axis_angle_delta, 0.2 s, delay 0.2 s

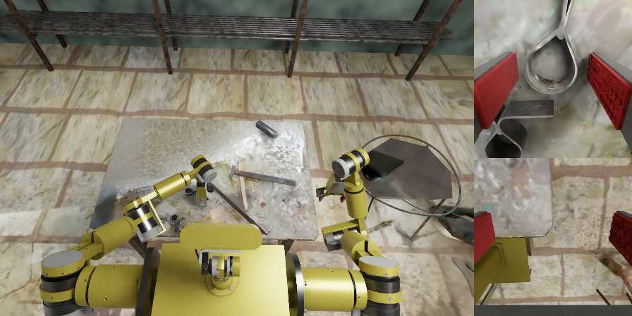R 416 -442 227, 4 -1 -100, -3 -100 0, 83. L 511 125 19, 0 1 -100, -100 -4 0, 55. Camera -143 -24 1363, 56 -1 -83, 1 -100 2

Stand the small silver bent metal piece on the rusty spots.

right position: 0.0 0.0 0.0
left position: -0.1 -0.1 1.1; rotation: -0.88 -0.41 -0.25 0.1; gripper: 5.7
